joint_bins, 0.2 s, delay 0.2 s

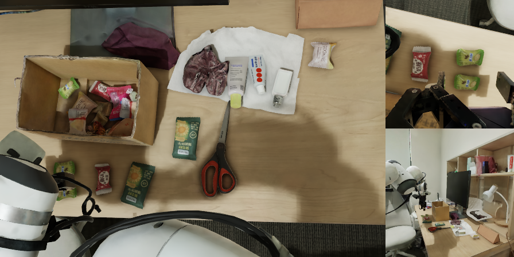R joints 12 66 55 -67 -52 110 63, 548 525 89, 0 1 -100, -5 100 1, 69. Camera 469 132 868, 19 12 -97, -14 -98 -15

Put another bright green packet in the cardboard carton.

129 129 127 128 128 129 129 200
